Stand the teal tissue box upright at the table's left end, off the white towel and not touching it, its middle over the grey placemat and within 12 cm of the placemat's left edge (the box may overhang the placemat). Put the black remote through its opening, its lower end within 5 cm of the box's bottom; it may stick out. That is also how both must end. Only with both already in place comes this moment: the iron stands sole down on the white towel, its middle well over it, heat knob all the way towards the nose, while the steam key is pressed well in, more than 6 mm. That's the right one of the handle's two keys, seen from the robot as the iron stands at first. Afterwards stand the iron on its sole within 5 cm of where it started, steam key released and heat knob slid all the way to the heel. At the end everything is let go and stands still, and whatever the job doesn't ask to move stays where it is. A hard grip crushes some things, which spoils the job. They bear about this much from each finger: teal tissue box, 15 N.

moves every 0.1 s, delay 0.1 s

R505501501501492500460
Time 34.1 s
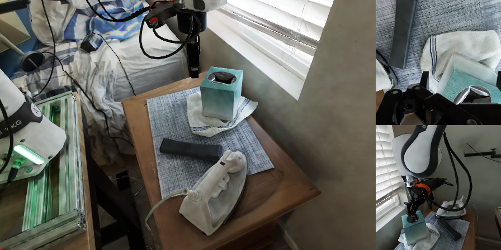C547 R494590382495599490501510599087e421445351

R510502503502484500460
R515504504502477500460
R518505505503473500460
R521505505503472501460
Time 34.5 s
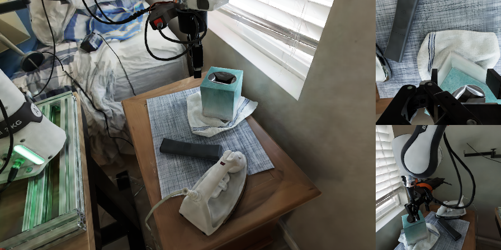C547 R496590383496599491487509599061e421445352

R523505504503471501469
R524505505503471500478
R524505506503471500487
R523506506503471500500
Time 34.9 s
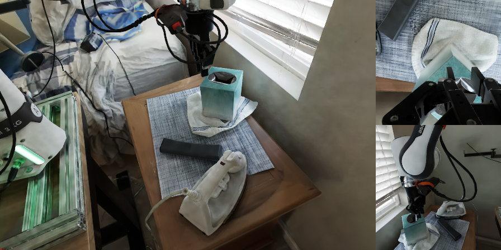C547 R501592384498600492461506592027e424447352

R523506506503471501500
R523506506503471501500
R523505506503471500500
R519504506503479500500
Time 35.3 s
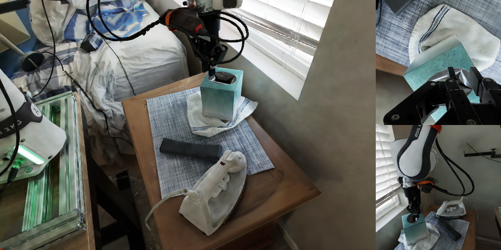C547 R506593385499600494436504577025e428449352

R517504505503481500500
R516503505503482500500
R516503505503482500500
R516503505503482500500
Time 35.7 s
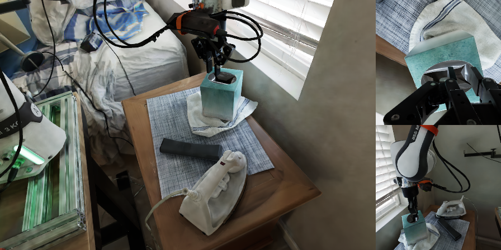C547 R509594386500600496423502563025e430450351

R516503506503483500500
R516503506503483500500
R515503506503485500500
R512502504502490500500
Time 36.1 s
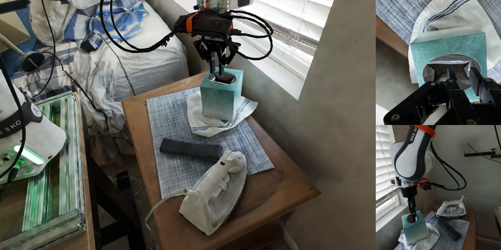C547 R512594386500600498413501550025e433451351

R509502503502494500500
R507501503501497500500
R506500503
R506500503
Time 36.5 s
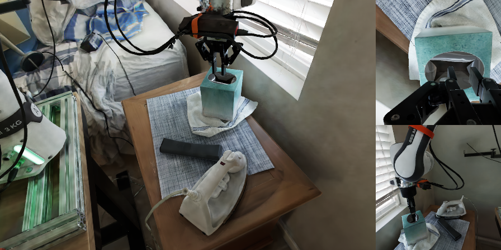C547 R513595387500600498411501545025e434452350

R505500502
R503500501
hold
hold
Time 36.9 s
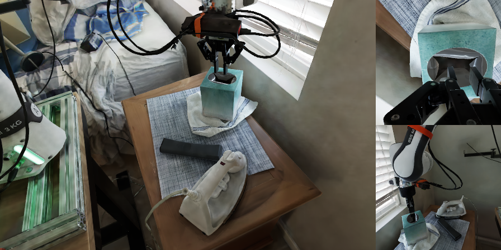C547 R515595387501600499410501544025e435453350

hold
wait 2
R502504505499495502500
R504508511497490504500
R506511515495487505500
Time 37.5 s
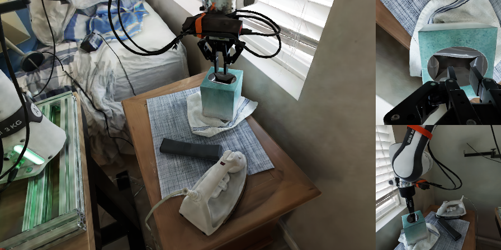C547 R515595388500600499409500542025e435453351

R508512515494486505500
R509511513494487504500
R507509508495491502500
R506507505495492502500
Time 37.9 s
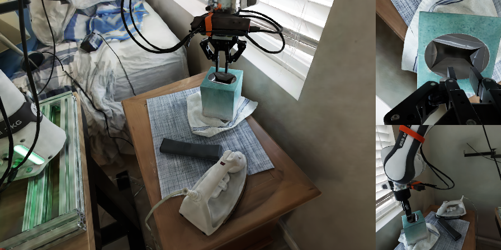C547 R516598393496600497405497531025e439457353

R505506503495492502500
R505505504495492502500
R505505505495492502500
R505505505495492502500
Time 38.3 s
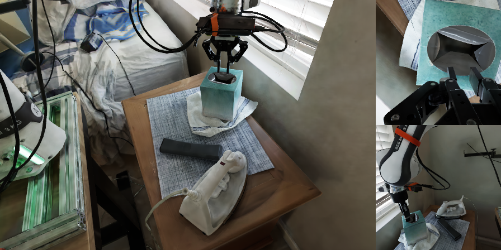C547 R518600395494600494403496524025e441459354

R504504503495493501500
R503503501496495500500
R502502499496497500500
R501501497496498500500
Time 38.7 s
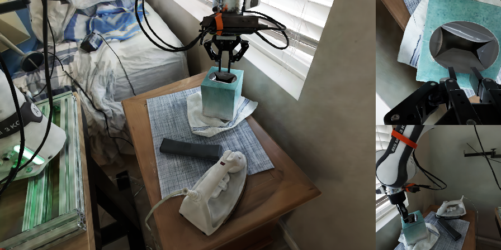C547 R519601397493600493402495520025e443461355

R500501497496498500500
R500501497497499500500
R500501497
R500501497
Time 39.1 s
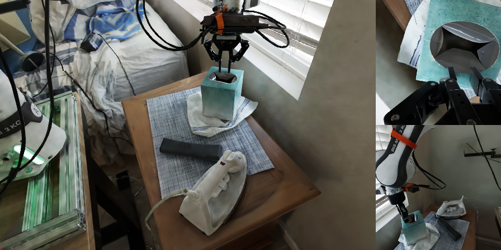C547 R519601397493599491402495518025e443461356

R501501497
R500501498
hold
hold
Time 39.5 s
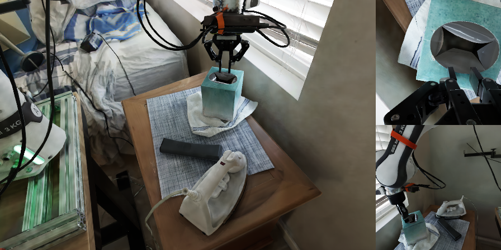C547 R519601396493599490402495517025e443462356

hold
hold
R499493498500501499500
R499485496501503499500
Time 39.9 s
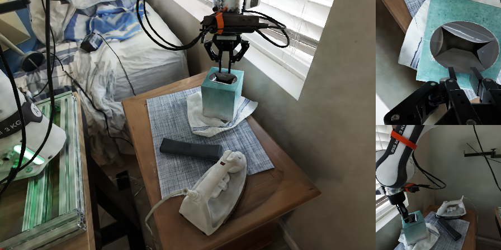C547 R519601396493599490402495519025e443461356

R496483490503507497500
R494483485504510496500
R491484483506511496500
R490486488506508497500
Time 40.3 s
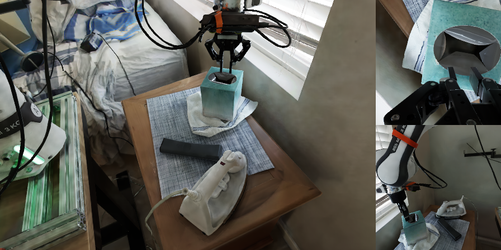C547 R519599394494599490403497524025e442460355

R489488490506508497500
R490488492506507496500
R490489493506508496500
R490489492507508496500
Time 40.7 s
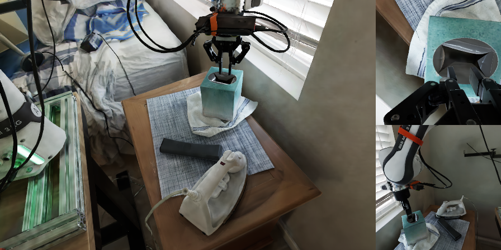C547 R518598390496600493405498531025e440458353

R490489491507508496500
R491489492506507496500
R492489494505505497500
R493489497504503497500
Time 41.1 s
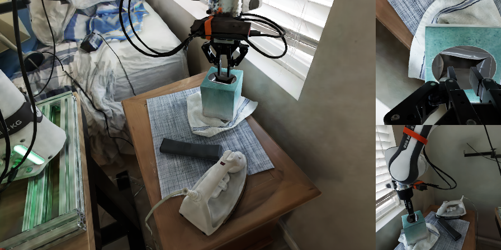C547 R517598388498600496407499537025e439456352

R494489500504502498500
R495490501504502498500
R496490501504502498500
R496491501504502498500
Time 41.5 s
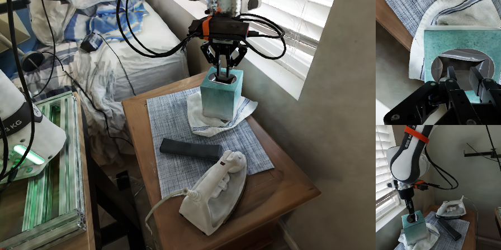C547 R517598387498600497408500538025e438455351

R495491500503501498500
R496493499
R497496500
R499499501
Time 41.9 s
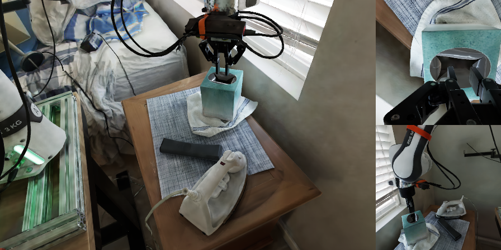C547 R516596387500600499409501540025e436454350

hold
R501502501
R502502501
R502502501
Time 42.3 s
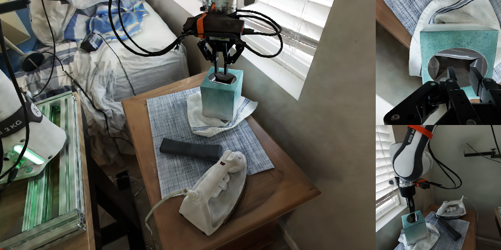C547 R515595387500600499408501540025e435453350

R502502501
R502502501
R502502501
R502502501
R502502501
R502502501
R502502501
R502501501
